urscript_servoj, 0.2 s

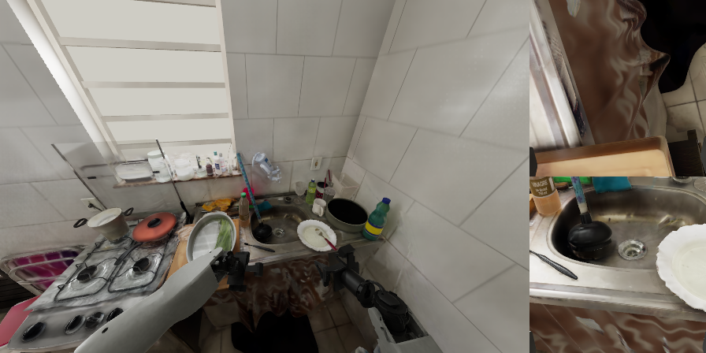R joints 23 -14 0 131 -11 -43 13, 466 -175 247, 84 34 -42, 35 -93 -7, 89. L joints 17 47 -43 -112 -27 35 61, 480 142 114, 25 -29 -92, -96 7 -28, 89. Torso joints -87. Base. Head 0 33. Camera 152 60 807, 85 0 -52, 0 -100 0
servoj([0.3931, -0.2357, 0.0036, 2.2922, -0.1948, -0.7440, 0.2224]) # right
rq_move(3) # right
servoj([0.2949, 0.8252, -0.7564, -1.9484, -0.4626, 0.6053, 1.0712]) # left
rq_move(2) # left
set_torso([-0.087])
set_base([0.000, 0.000, 0.0000])
set_head([0.0000, 0.5813])

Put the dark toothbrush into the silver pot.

set_base([0.010, 0.000, -0.0082])
